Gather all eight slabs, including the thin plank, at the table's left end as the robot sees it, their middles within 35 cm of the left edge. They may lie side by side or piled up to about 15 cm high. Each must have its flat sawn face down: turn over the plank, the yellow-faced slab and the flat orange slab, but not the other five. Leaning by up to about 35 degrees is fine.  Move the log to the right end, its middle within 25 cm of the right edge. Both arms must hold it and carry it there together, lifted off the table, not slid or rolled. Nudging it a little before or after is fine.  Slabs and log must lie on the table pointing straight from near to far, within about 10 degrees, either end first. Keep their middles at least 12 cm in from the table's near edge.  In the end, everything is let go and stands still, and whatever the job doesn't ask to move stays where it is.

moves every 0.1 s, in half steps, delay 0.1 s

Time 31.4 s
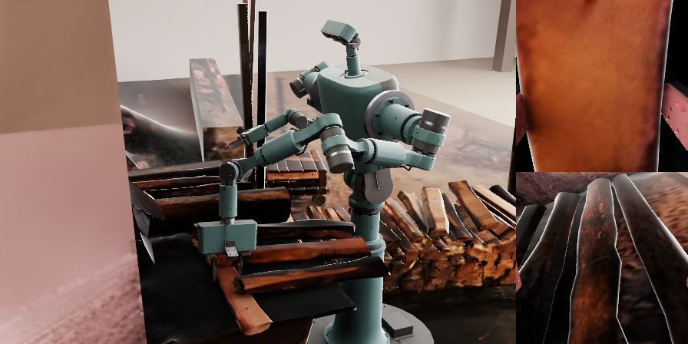C520 R470674796413538468478529593086e598677835 L478702600497598481406491467063e543600597

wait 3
L480498490500494503490
L457496481498488504490
L449498477497488505490
L450500478498488507490
L466466486500490503490
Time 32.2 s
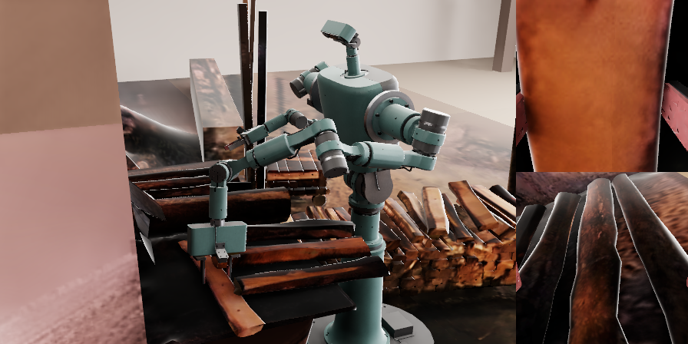C520 R470674796413538468478529593086e598677835 L470702596496598480409488460063e541603601

L477432490498494501490
L498414491498506501490
L517406489500516500490
L537438476500534500490
L552474466500550500490
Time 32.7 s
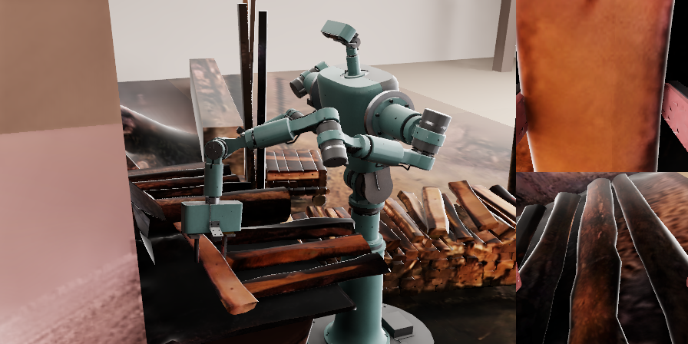C520 R470674796413538468478529593086e598677835 L469684593494598480407487467063e544596599

L562492462500552500490
L562498462500552500490
L561500465499552498490
L560496466500552500490
L562500469500552500490
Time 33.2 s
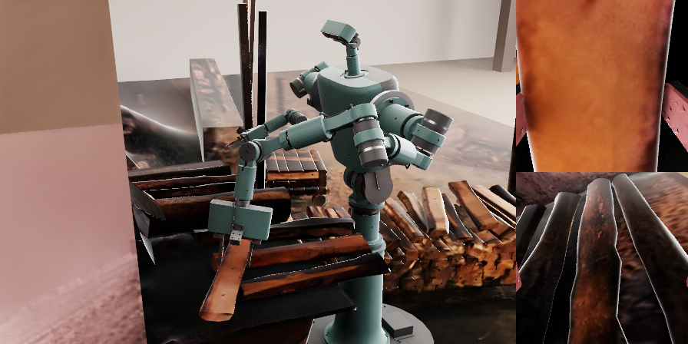C520 R470674796413538468478529593086e598677835 L486682584486598484402489517063e563589578

L561500465500552500490
L561500465502552499490
L561500465499550498490
L561500467499550498490
L562500466500552500490
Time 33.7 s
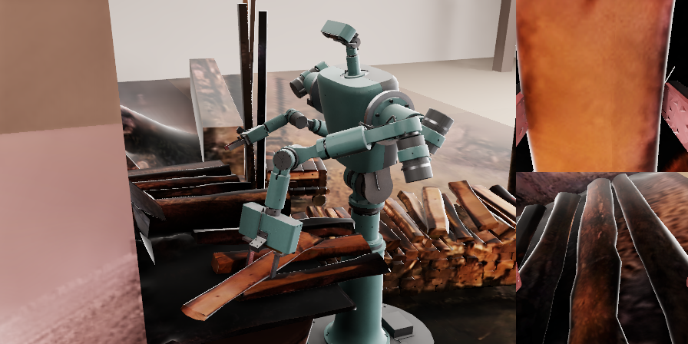C520 R470674796413538468478529593086e598677835 L502683576481598492423490563063e584592563

L561500465500552500490
L560500466499550498490
L553520474502544499490
L547542476502536499490
L526560485500518500490
